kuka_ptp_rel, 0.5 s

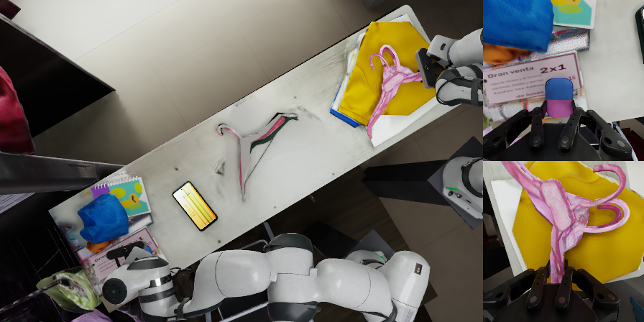R joints -3 -4 -17 -161 9 158 -92, 358 -358 60, 5 8 -100, 89 -45 1, 33. L joints 25 57 29 -74 -29 123 82, 524 771 22, 1 -1 -100, -40 -92 0, 56. Camera 514 331 1472, 3 -3 -100, -68 -74 0

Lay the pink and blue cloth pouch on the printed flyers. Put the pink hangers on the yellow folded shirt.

R: PTP_REL {A1 0.75, A2 -0.10, A3 -0.84, A4 0.02, A5 -0.35, A6 -0.12, A7 0.24}
R: GRIP(0.3)
L: PTP_REL {A1 0.05, A2 -0.02, A3 -0.08, A4 0.01, A5 0.09, A6 0.02, A7 -0.05}
L: GRIP(16.1)
